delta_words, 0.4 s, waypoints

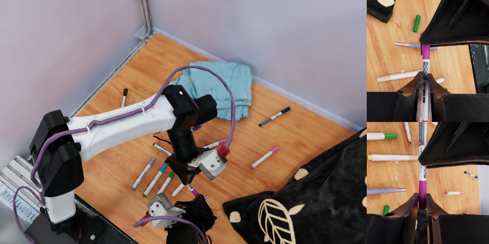R 33 639 82, -12 54 84, 55 -66 50, 10. L 7 635 128, 29 66 -69, -70 -35 -63, 9. Camera 772, -1 90 43, 100 1 0

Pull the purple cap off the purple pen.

R right 23 down 1 near 26 tipnear 1 close 10 L left 21 up 1 away 22 tipaway 0 close 9
